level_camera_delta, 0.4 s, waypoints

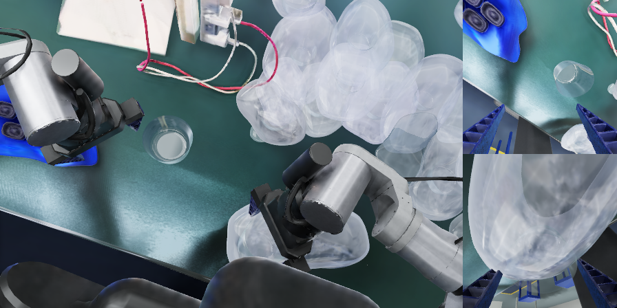R 61 1041 48, -27 94 -20, 42 -7 -91, 103. L -212 935 213, 8 100 4, 87 -9 48, 103. Camera 1108, 0 98 20, 100 0 0

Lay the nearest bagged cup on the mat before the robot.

R516460506500500500501 L500500500500501500501
